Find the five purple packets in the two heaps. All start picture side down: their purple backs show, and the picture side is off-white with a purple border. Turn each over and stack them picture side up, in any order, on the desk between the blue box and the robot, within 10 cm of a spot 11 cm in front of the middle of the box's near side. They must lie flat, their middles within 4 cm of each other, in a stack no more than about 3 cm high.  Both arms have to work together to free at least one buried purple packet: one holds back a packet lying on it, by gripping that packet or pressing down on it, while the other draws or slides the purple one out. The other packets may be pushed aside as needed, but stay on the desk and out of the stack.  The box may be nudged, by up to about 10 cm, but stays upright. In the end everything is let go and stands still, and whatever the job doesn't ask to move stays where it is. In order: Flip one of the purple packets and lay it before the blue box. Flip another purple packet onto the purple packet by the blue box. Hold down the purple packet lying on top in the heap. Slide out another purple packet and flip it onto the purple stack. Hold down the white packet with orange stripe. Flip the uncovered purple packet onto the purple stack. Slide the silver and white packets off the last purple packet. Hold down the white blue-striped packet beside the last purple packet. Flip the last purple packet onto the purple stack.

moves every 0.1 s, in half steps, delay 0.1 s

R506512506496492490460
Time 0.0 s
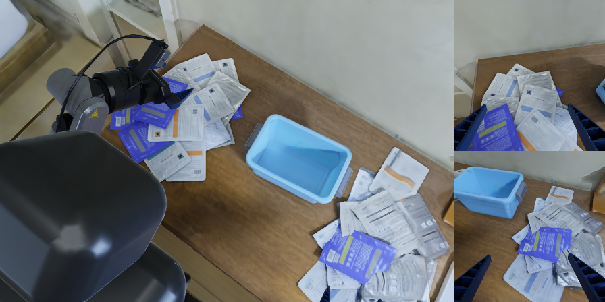C570 R564709250520559578597499476101e490681174 L469708380559557557570499428102e394706302

R510522510491486480460
R521540518484474468460
R530554524478466454460e528502505
R534558525477462449462e524506507
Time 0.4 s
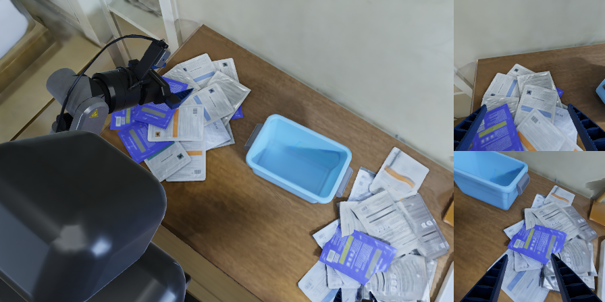C570 R568715252521562575597477492048e493683175 L469708380559557557570499428102e394706302

R531562519475462448478
R534564516477464447493
R531570514478466448500
R528578508479468449500
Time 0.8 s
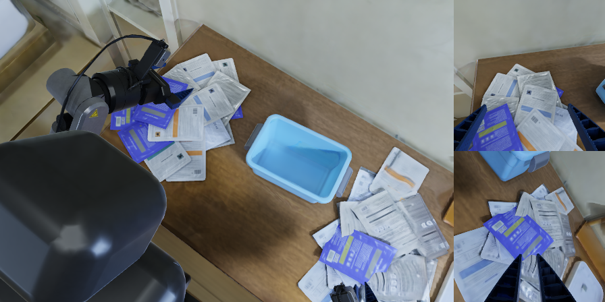C570 R576728255528566570577441525019e496685178 L469708380559557557570499428102e394706302

R527584507481470451500
R520586503482476458500
R516582501484478465500
R510562501488484475500
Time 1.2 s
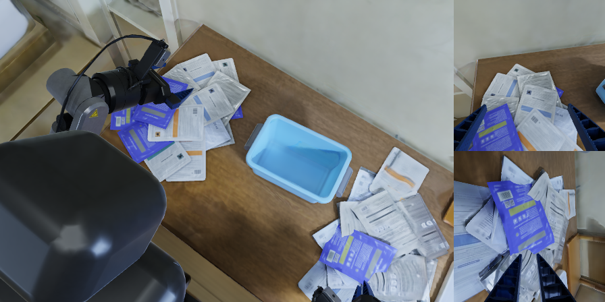C570 R582744255536565567544425549019e495689183 L469708380559557557570499428102e394706302

R509544503494490483500
R503522503497496492500
R499508501
hold
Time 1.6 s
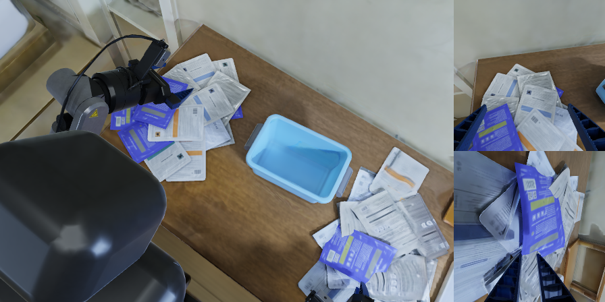C570 R583752255539564566533423555019e494692185 L469708380559557557570499428102e394706302

hold
hold
R500508503
R500514506
R502524507501498501500
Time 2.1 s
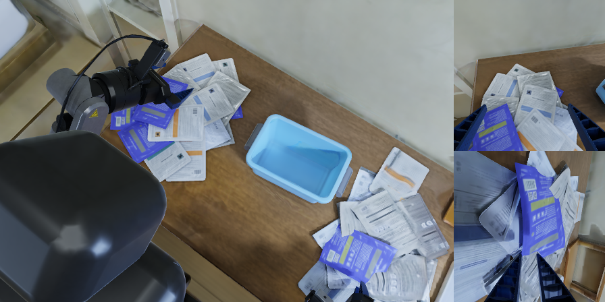C570 R583752255539564566533423555019e495692186 L469708380559557557570499428102e394706302

R503530508501496501500
R503526506
R503518506
R501512504
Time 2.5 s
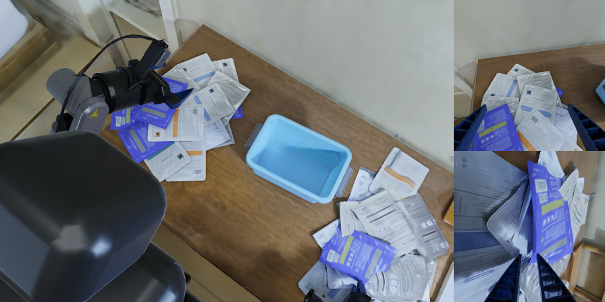C570 R583757256538564567532423555019e496693188 L469708380559557557570499428102e394706302

R500508503
R499506501
R497504500
R497504500
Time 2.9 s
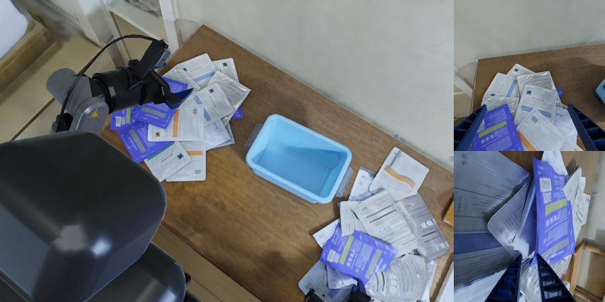C570 R584758256538563567532423555018e497694189 L469708380559557557570499428102e394706302

R499504501
R499504501
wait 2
R497504500
R497504500
R497506500
R499508501
R499506501
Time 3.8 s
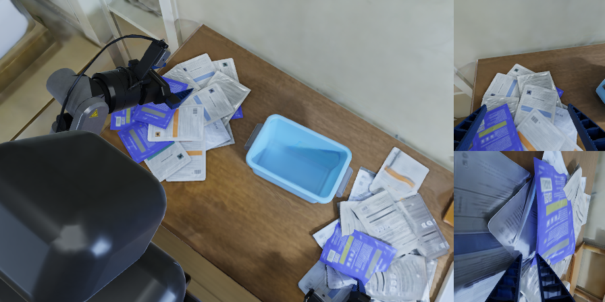C570 R584759256538563567532423555017e497694189 L469708380559557557570499428102e394706302

R497506500
R497506500
R497506500
R497504500
R496504499
R496504499
R497504500
R497504500
R496504499
R496504499
R497504500
R497504500
R497502500
R497500500
R499496501
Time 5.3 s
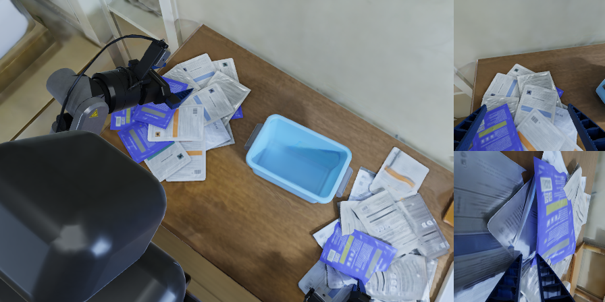C570 R584759257538563567532423555017e497694189 L469708380559557557570499428102e394706302

R499494501
R503496508
R510498513
R514498520
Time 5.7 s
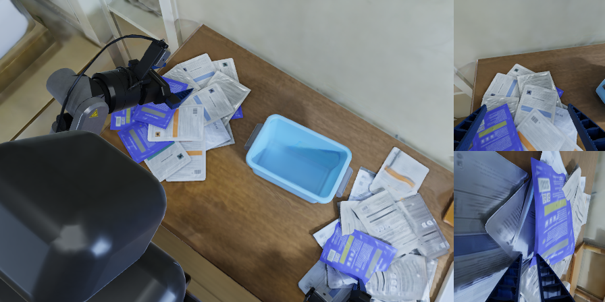C570 R584758257538564567532423555017e497694189 L469708380559557557570499428102e394706302

R517500520
R516500518
R513500515
R507500507500500500490
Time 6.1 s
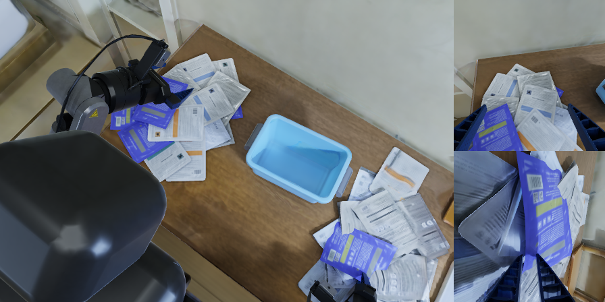C570 R587758261538564567532423555017e500695191 L469708380559557557570499428102e394706302

R500502500500500500490
R499502496500500500486
R498504493500500500488
R498490493500500500488
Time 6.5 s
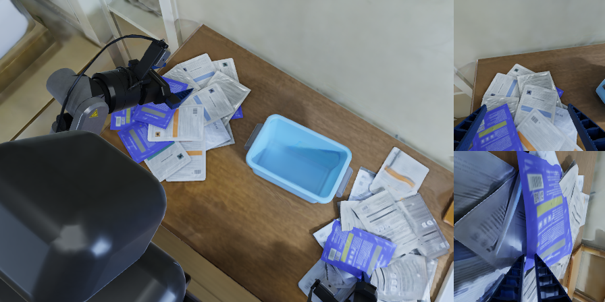C570 R588759262538563567532423555012e501695192 L469708380559557557570499428102e394706302

R500478494500500500489
R503452497
R507430498
R510408501499500499491
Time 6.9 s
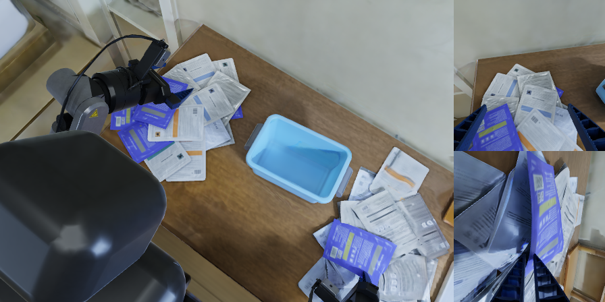C570 R587752262537563568533423554009e501693189 L469708380559557557570499428102e394706302

R511398503497500497493
R511414503499498496495
R507436501
R504468499
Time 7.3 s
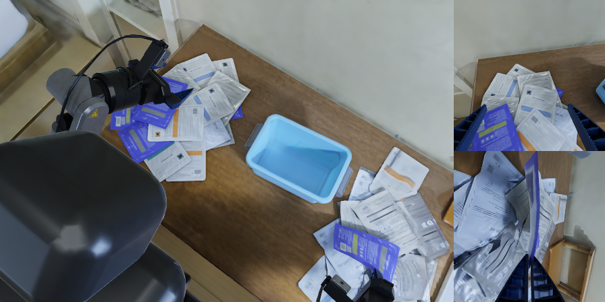C570 R588736263537564567533423555002e503689185 L469708380559557557570499428102e394706302

R504486499
R503496497
R503496497
R503496497
R503496497
R503496500
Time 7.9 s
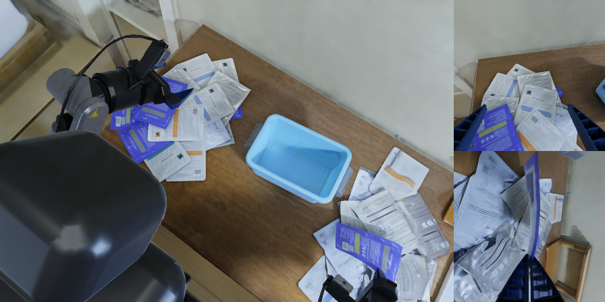C570 R589733263537564567532423555002e504688184 L469708380559557557570499428102e394706302

R503496500
hold
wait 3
R484492493506506508499
R470486485512512520499
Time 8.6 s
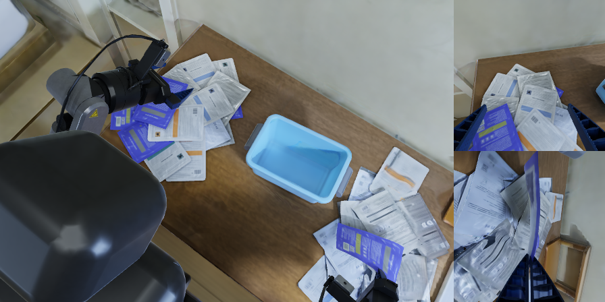C570 R589732263537563568533423554001e503688183 L469708380559557557570499428102e393706303

R447478468519520535499 Le468492522
R431468456525526549499 Le457488530
R420464456523528556499
R419464463522526558499
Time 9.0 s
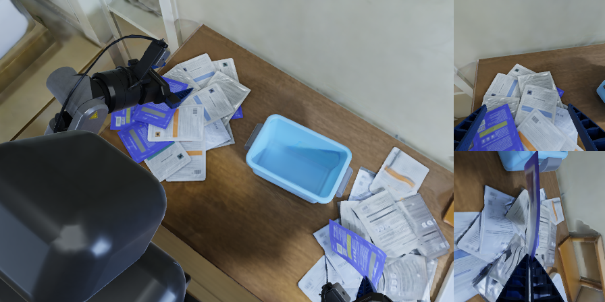C570 R577726257529562572563430535001e496686179 L469708380559557557570499428102e389705306

R415466476518522559499 Le459484530
R416470480514520561499 Le448480539
R415472493509518562499
R415476501502516564499
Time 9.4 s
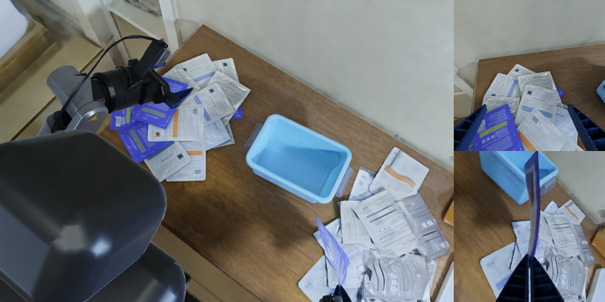C570 R559719253513562577592464514001e490680173 L469708380559557557570499428102e385703309

R417484514497514564499 Le468484525
R418490521491514564499e532448467 Le464482529
R420500531485514564499e552444470
R423510534478514563499
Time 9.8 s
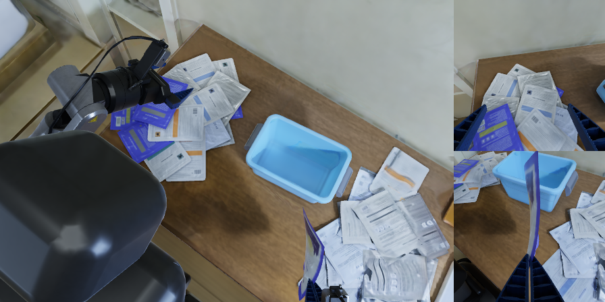C570 R542715257492565575599511501001e494673169 L469708380559557557570499428102e381701311

R430516543475514560499
R436522552474516558499 Le478486520
R443532559471518556499 Le476486522
R449542562470520554499e595500542
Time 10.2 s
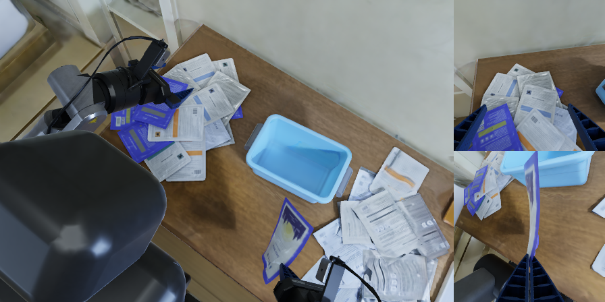C570 R528719266471570565583552481001e509669170 L469708380559557557570499428102e379700313

R456552566468524550499e590512557 L490510504507508507460
R459560566465524547499 L480518509514516514460
R468560556475518537499 L455542515526528525460
R479560544482514527499 L441556518536540532460e393438504
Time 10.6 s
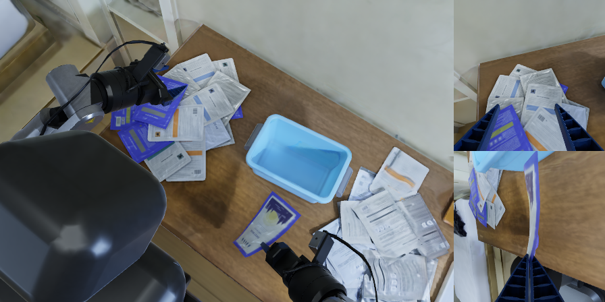C570 R520730278456571555554570453001e524672180 L467710381561556556562510422063e373697314

R499566513490508516499 L427572512536542538462
R513568490 L425576502537542539478
R526580470500502500499 L422584488537542539493
R531584466503500497499 L420590479536542541500
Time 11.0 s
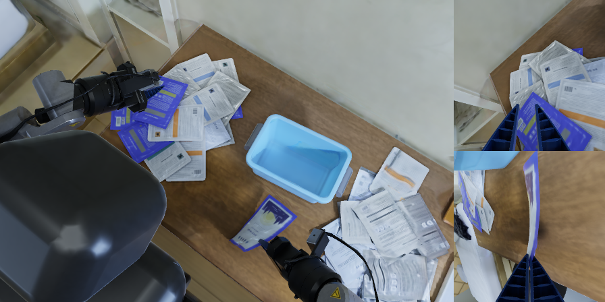C570 R521743280453570554546572448002e526678187 L454722383564555553528547417020e354684313

R522584466 L420596467535540542500
R512576473499502501500 L423598459533540541500
R504552484500500500495 L437590450527536535500
R500536489499500501494 L447580451523530531500
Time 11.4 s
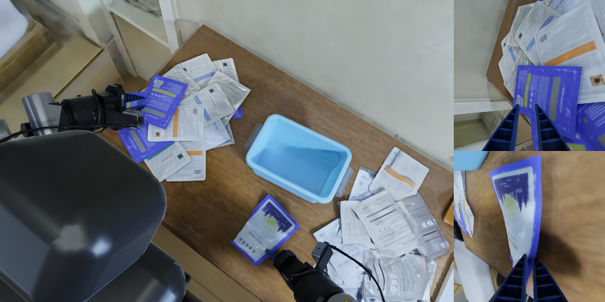C570 R526757275454569556547572450007e523683189 L440740377563559550487572431020e344675309

R497518494497500500504 L465558461514520522500e494506466
R497508494 L476540471506512514500e500510469
R497500497500500500505 L488516486501504504500
R497498497 L493506496
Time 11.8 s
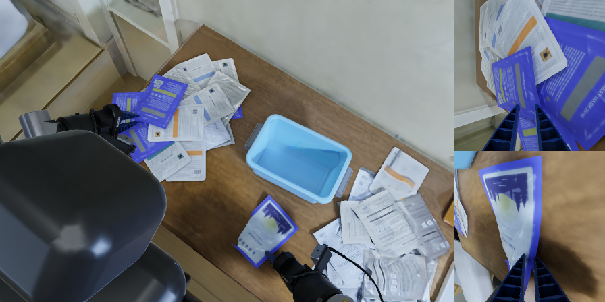C570 R526760275454569555547572449010e522684190 L434750371561563548468575443020e343676303

hold
hold
hold
hold
hold
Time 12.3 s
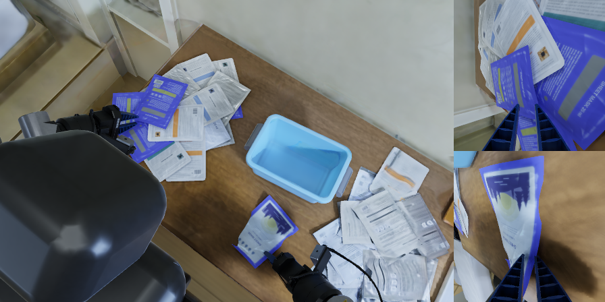C570 R525760274454569555547572449012e522684189 L433750371561563548468576443020e343676302

hold
hold
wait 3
R507496493500500500506 L499506501
R514494486500500500506 L499514501
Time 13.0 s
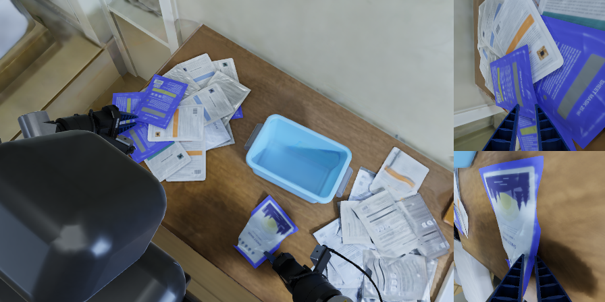C570 R525759274454569555547572449014e522683189 L433751370561563548468575442020e343676303

R525472474 L501522504
R531450466499498499500 L504528504
R536424471507490482500 L506522508e518526490
R538412478514482466500 L507516510e517524491
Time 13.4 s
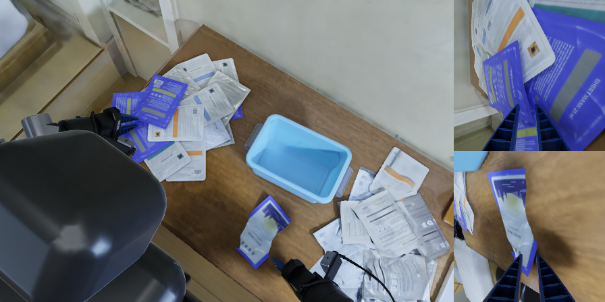C570 R531751270454570555550572451018e524678185 L433756371561563548467575442020e345678303

R542408485519474452500 L509504520
R548408488523468442500 L510500524
R555414489520466439500 L510500524
R563420489518466439500 L510500521
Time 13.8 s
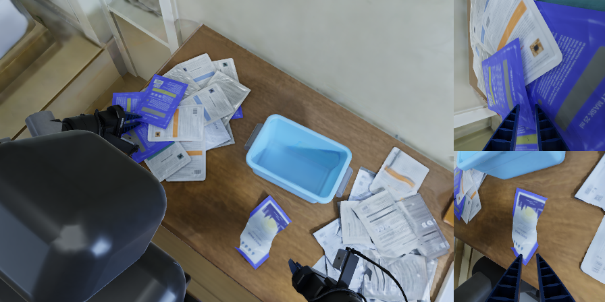C570 R540733267469575559581553474018e523668176 L435757374561563548468575442019e347681304

R571438496510462440500 L509500517
R575454498506460442500 L507500513
R559476502504468456500 L501502504500498500489
R542494502500478472500 L499504496500498500489
